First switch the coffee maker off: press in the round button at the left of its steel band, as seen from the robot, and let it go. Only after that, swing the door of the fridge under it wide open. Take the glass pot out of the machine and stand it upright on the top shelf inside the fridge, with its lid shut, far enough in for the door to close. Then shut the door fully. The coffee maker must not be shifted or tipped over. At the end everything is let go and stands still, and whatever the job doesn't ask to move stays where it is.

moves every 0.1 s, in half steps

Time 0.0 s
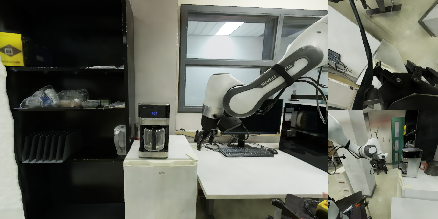C507 R548568401494598520421508440088e641457325

R473490505504502501494
R443482511509506504494
R417472515513508505495
R427478516511508504500
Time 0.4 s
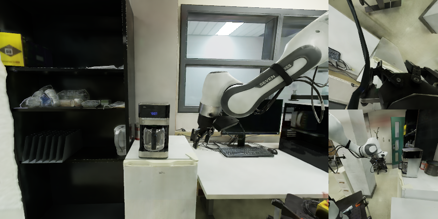C507 R542565401492597524420509441081e640457326

R423478519511510504493
R419476524513510505493
R408472528515512505494
R426478523511510504500
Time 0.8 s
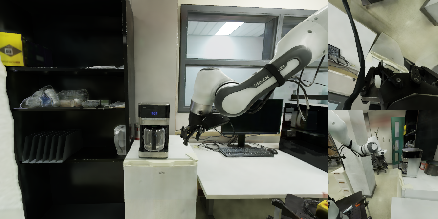C507 R531562403490595531417510445074e635458330

R423478525511510504494
R421476527512512502494
R412472529514512503494
R430478522510510502500
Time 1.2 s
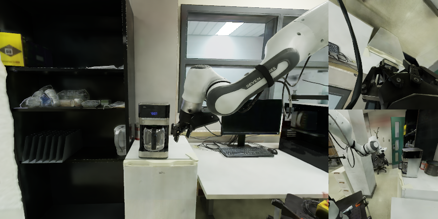C507 R519558405488592537415510448068e630459335

R426478523512512502493
R423476525514514503493
R411470524516514503495
R427478518512512502500
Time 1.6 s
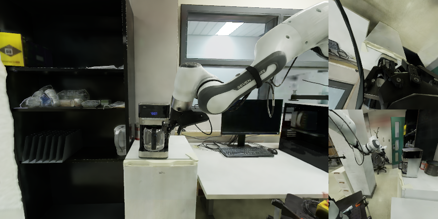C507 R509554408488589544412511453061e624461340

R423478519514512503492
R418476522515514505492
R409470524519516506492
R427478519515514505500
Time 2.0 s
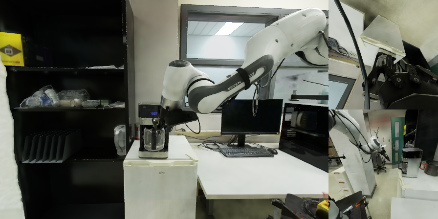C507 R498551410487585551410512458053e618464345

R423478519519516506489
R417476524523520507489
R416472523527522510491
R409472524530524512489
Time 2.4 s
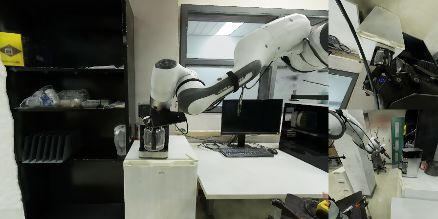C507 R488547411488578561407512466041e610468348

R413474525534526513489
R432482525529522510491
R440484522530524512490
R448484524534526515490
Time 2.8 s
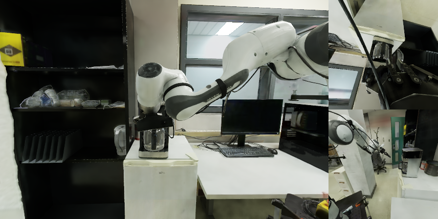C507 R478544413490567573403510478025e601473349

R461484521528520512491
R464486515528520512490
R468484516528520512490
R472484517528520512490
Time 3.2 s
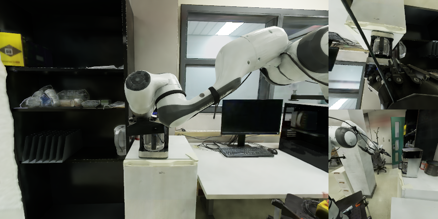C507 R474542415493556582401506487012e595478348

R477488514521516508500
R479490512519514506490
R479488512521514506490
R479486512523516509492
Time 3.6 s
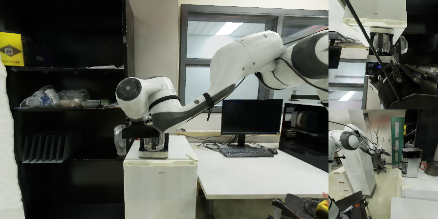C507 R471541416496548587400503494000e590481347

R475488511523516509500
R478492508519514508500
R484494509515510505500
R490494508510508502500
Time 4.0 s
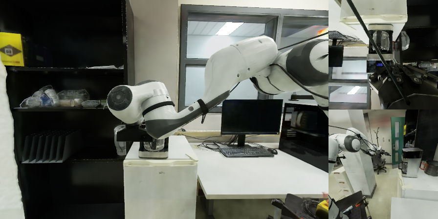C507 R469541416499542591400500499000e586485346

R494492509508506502500
R496490507506504501500
R497492505506504501500
R499496504
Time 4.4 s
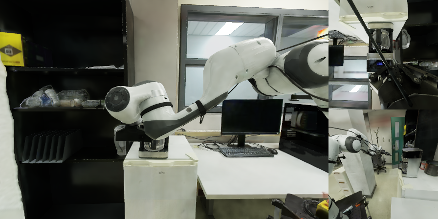C507 R468540417500540592400500500000e585486345

hold
hold
hold
hold
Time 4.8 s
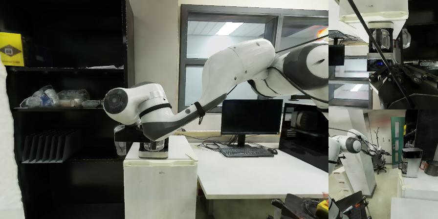C507 R468540417501539592400500501000e584487345

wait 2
R501510527504498499500
R499520555511498498500
R496530579515498499500
R492530566510498500500
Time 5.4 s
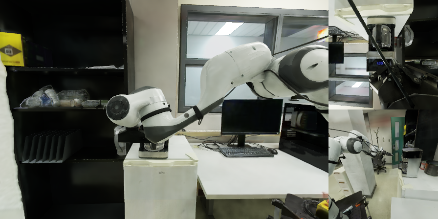C507 R469541424502533594400501502000e583489346

R488534569510496502500
R487534573510494502500
R484534585514494503500
R488530567508496502500
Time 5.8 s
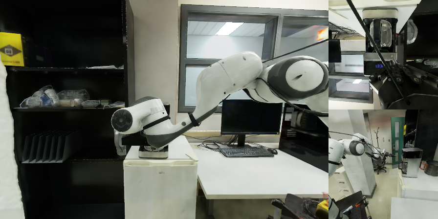C507 R469545434502526597400501502000e581493349

R488526567506496501500
R487522561
R486516556502494502500
R487512554
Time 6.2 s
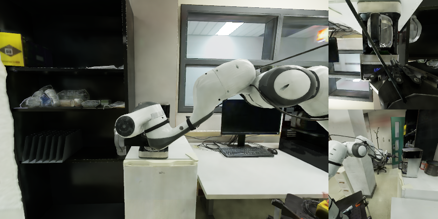C507 R468548443502522598400501502000e579497352

R488510549
R490510539
R491510533
R490510529
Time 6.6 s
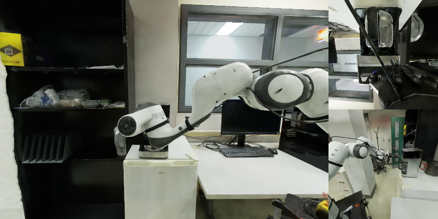C507 R468548448502521598400500502000e579499354

R490508527
R490508527496496499500
R492508527496496499500
R492510529496496497500
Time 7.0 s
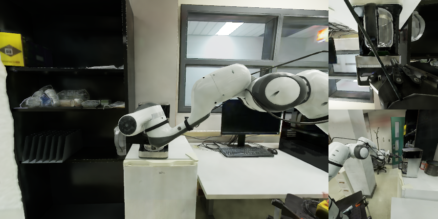C507 R468548450502521598400499502000e578501355

R491510525495494497500
R492510519495494497500
R491508512495494497500
R492508511495494495500
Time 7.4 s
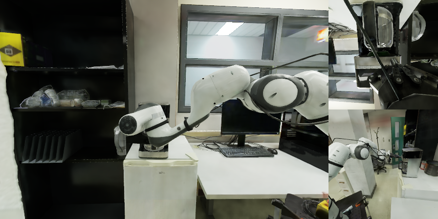C507 R468548452502521598400498502000e578501355

R492508509495494495500
R494508509495494495500
R496506509496496497500
R498506508
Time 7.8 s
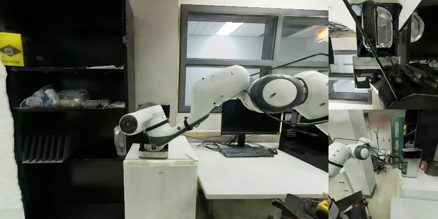C507 R467548452500522598400500500000e578502356

R501504506
R501504506
R503504507
R503504507
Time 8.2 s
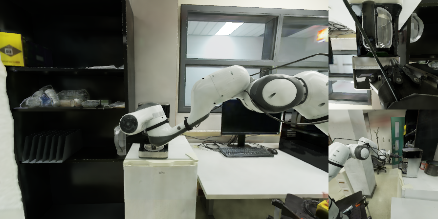C507 R467549452500523597400500500001e578501356

R503504507
R503502507
R503502507
R503502507
R503502507
R503502507
R503504476497504505500
R503506446492508511500
R504506429491510514500
R512516415483520523514
R519520406477528530500
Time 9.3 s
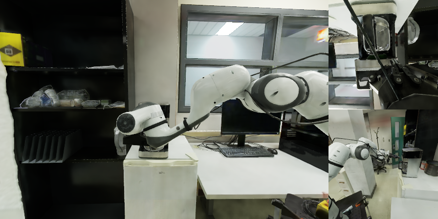C507 R466551446501529596400494503008e578501355

R525526411473532533506
R525530419470534537500
R527534430470534537500
R528536436470536537505
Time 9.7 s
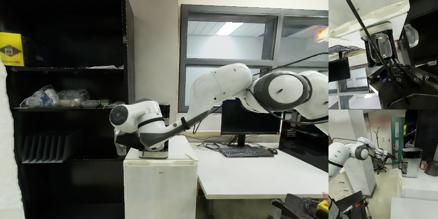C507 R467556438507542591403481516009e578501353

R527540438468536536509
R527542438468536536508
R524544442468538536508
R524544442468538536500
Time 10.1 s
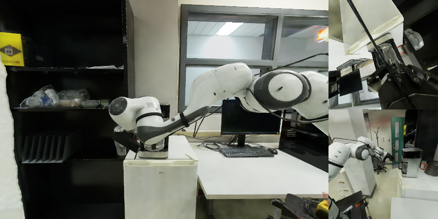C507 R469563432510559580413466536021e578501355

R522544445468538536508
R517546446468538536500
R512546451470538537508
R505546454470536537500
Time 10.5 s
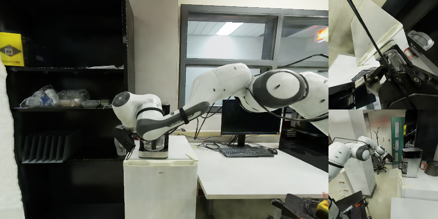C507 R470569428511572569427459554029e579501357

R503546458472536537508
R498548461472538537500
R498552463472538537508
R495554466472540537500
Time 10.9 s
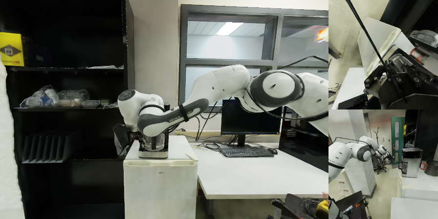C507 R469575428505582557445454570038e581501361

R490556469472540537508
R490556471472540537500
R485554472472540537507e501502504
R485554474472540535500e497500495
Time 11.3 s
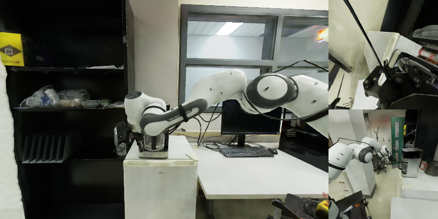C507 R466582429497589546467456584047e581503364

R484552478475542534508
R486550481477542532505
R485552483479542532510
R485554485479542532505
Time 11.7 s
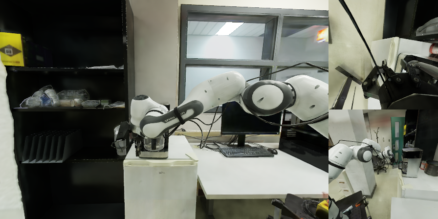C507 R462589431486592536490463592056e579505363

R488560491477544532506
R493564496477544532500
R499550494483534521500
R505548495487526516500
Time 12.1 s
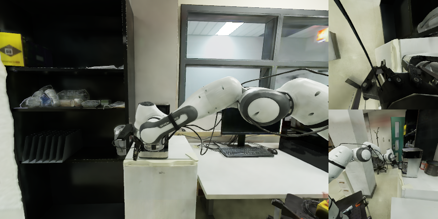C507 R459597434476592530509471595060e576509360

R506542491487522512500
R506540489486520509500e486510477
R508536489486518507500e485510474
R508532489489514506500
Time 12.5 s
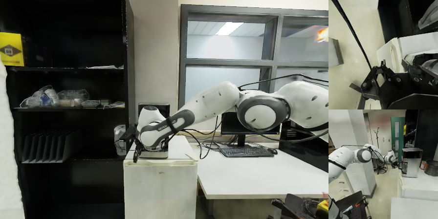C507 R459602437473592528518476596060e575512360

R503526484491512504500
R502522482491510504500
R501520484491510504500e485508472
R501520484491510504500e484510470
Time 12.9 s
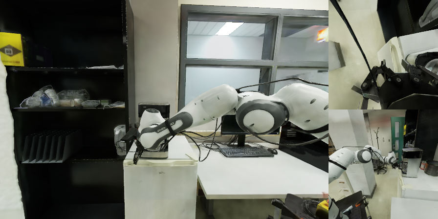C507 R459605438470592526522480595060e574514359

R501518484493508503500
R498512479496506501500
R499508477494504499500
R499504477494504499500
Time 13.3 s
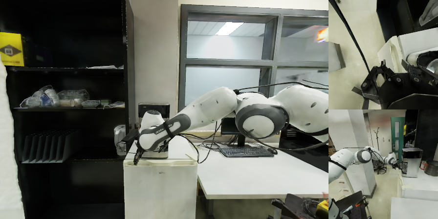C507 R459607439470591527523480595060e573515358

R499502477494504499500
R499500475494504499500
R499502475494504499500
R501502478495504497500
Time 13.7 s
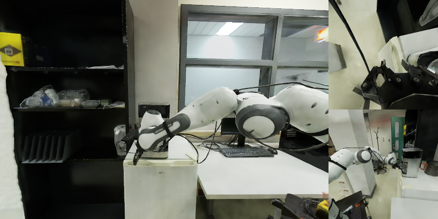C507 R458606437469592526524481595060e573515357

R504504482
R506502491
R507500497
R506500501
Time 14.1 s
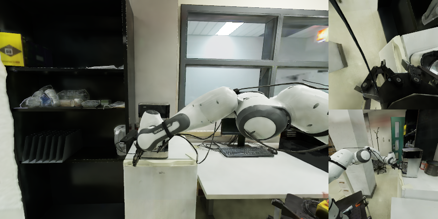C507 R459607436471592525524482595060e573515356

hold
hold
hold
hold
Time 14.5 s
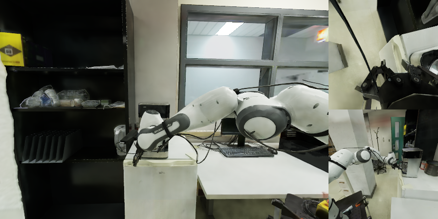C507 R459607436471592525525482595060e573515356

R497522505
R494544509500502500500
R494552511
R492552511
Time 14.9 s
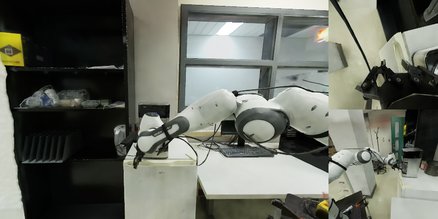C507 R460612436473593524526483595060e572518356

R488540510e485548493
R485530511e486542489
R486522509503498505500
R485522503505496503500
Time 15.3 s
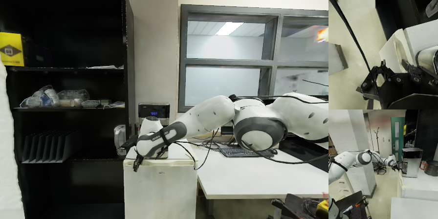C507 R460616436472593524528484595060e571522356

R487520501504494501500
R489516504504494501500
R491512502504494503500
R492512498504492503500e491518484
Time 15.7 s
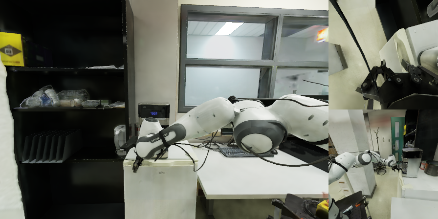C507 R459617436472593524528484595060e570523355

R493512493504492503500e490514480
R497512487504490501500
R500512482504488499500
R503512476502488498500
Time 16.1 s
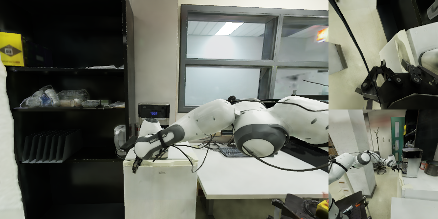C507 R458617435471592525526483595060e569524353

R506512469502486500500
R508512461502486500500
R513512449500484502500
R515512440500482502500
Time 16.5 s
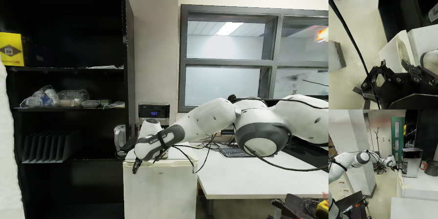C507 R459617433470592525522481596060e569522351

R520512424498478500500e503446456
R524510413496474497500e505440456
R532510394495470495500
R538510383495466493500
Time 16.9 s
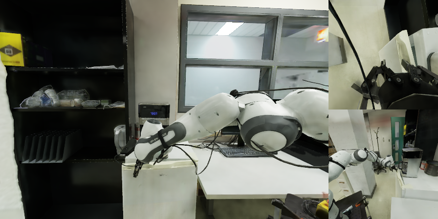C507 R461617425470593522512481597060e569516346

R535510401495472495500
R543510399495470495500
R548510396495468495500
R556510389495466493500
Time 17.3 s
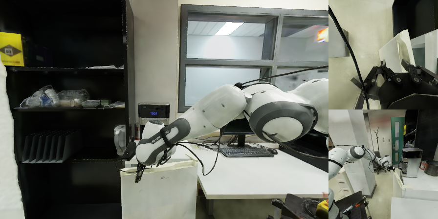C507 R464617414470594517499481598060e571509341

R551510402495472495500
R560510400495470493500
R566512399495468493500
R573512395498464491500
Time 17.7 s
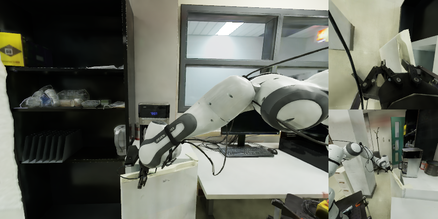C507 R469617403471595512486483598060e574501338

R566512409498470491500
R574512409498468491500
R580512408500466490500
R587512406500464490500
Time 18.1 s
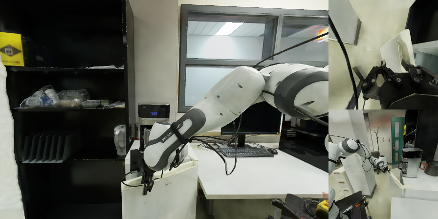C507 R476617393473596508473485595060e577494335

R578512418502470490500
R586512420502468490500
R592514421502466490500
R599514418502462488500
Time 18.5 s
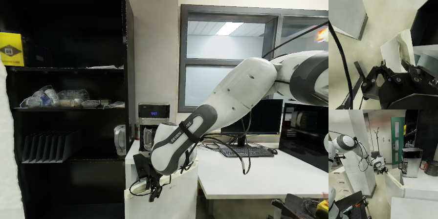C507 R484617383475597505461486591060e582488332

R588514430502468490500
R596514432504468491500
R602514433504466491500
R610514431504462489500
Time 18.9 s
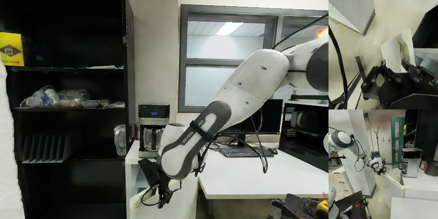C507 R493617375478598502449486585060e587482331

R598514441504468489500
R604514444504468489500
R609514447506466489500
R618514445506464489500
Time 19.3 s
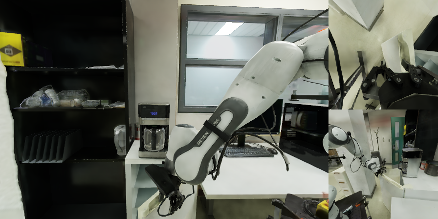C507 R503617368482598501438488577060e592477329

R603514454506468491500
R611514458506468491500
R614514460506466491500
R623514460508464489500
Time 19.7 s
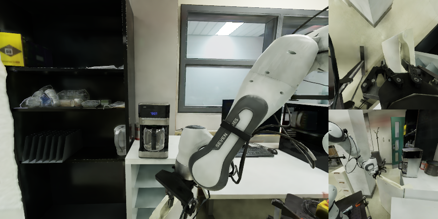C507 R514617362485599501428488569060e598472329

R609514467506468491500
R614514473506468491500e551468511
R619514476508466491500
R628514475508464489500
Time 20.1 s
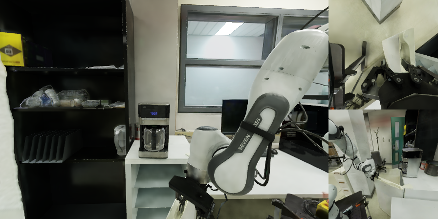C507 R525617358488599501420489559060e604468329

R612514482508470491500
R617514486508468491500
R620514490508466491500
R628514492508464491500
